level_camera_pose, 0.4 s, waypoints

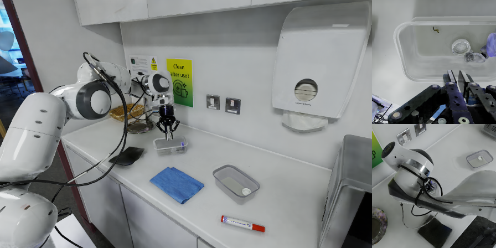R -105 490 895, 6 91 -41, 99 0 16, 13. Camera 574, -2 42 91, 100 4 0
R474623474506591459599500516013

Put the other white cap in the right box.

R477623475504599490585502552042
